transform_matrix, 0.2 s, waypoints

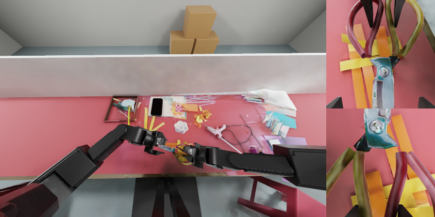R 247 -95 105, 14 58 -80, 96 -27 -2, 29. L 280 21 142, -19 -74 -64, -97 25 0, 61. Base. Camera 217 26 665, 49 0 -87, -1 -100 0
right matrix: 0.224 0.964 0.143 0.247 0.770 -0.265 0.581 -0.095 0.598 -0.020 -0.801 0.105; gripper: 0.029
left matrix: -0.162 -0.968 -0.191 0.280 -0.622 0.250 -0.742 0.021 0.766 -0.002 -0.643 0.142; gripper: 0.061
base: 0.000 0.000 0.000

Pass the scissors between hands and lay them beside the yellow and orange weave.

right matrix: 0.216 0.965 0.149 0.250 0.767 -0.262 0.586 -0.093 0.604 -0.013 -0.797 0.108; gripper: 0.005
left matrix: -0.162 -0.968 -0.191 0.280 -0.622 0.250 -0.742 0.021 0.766 -0.002 -0.642 0.142
